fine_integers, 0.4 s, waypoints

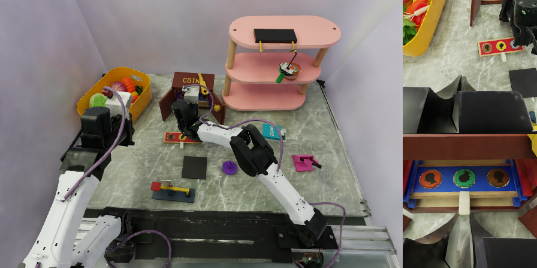R 532 96 46, 96 -8 -26, -8 -100 1, 14. L 271 277 232, 86 -13 -50, -15 -99 1, 0. Camera -144 44 846, 55 1 -83, 2 -100 1
53233,9587,4591,24400,-904,18764,1361,27105,27664,23237,26475,-1895,15248,0

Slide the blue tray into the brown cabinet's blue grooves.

54529,9675,4688,24467,-943,18794,0,27104,27655,23236,26460,-1920,15254,0
